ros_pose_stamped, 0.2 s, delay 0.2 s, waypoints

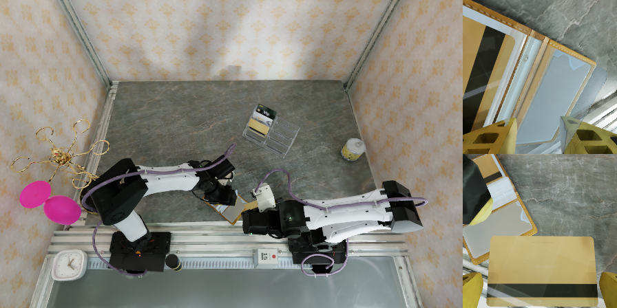R 90 -101 96, 53 19 -83, 36 -93 2, 84. L 133 3 30, -12 -43 -89, -21 -87 45, 27. Camera -189 15 960, 49 -2 -87, -1 -100 2
right_pose: {position: {x: 0.0899, y: -0.1012, z: 0.0958}, orientation: {x: -0.939, y: -0.179, z: -0.289, w: 0.047}}
right_gripper: {position: 0.0837}
left_pose: {position: {x: 0.1325, y: 0.0030, z: 0.0297}, orientation: {x: 0.966, y: -0.119, z: -0.032, w: 0.227}}
left_gripper: {position: 0.0269}

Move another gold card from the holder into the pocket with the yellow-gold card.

right_pose: {position: {x: 0.0897, y: -0.1010, z: 0.0952}, orientation: {x: -0.939, y: -0.181, z: -0.290, w: 0.048}}
right_gripper: {position: 0.0728}
left_pose: {position: {x: 0.1320, y: -0.0033, z: 0.0404}, orientation: {x: 0.963, y: -0.116, z: -0.033, w: 0.240}}
left_gripper: {position: 0.0279}
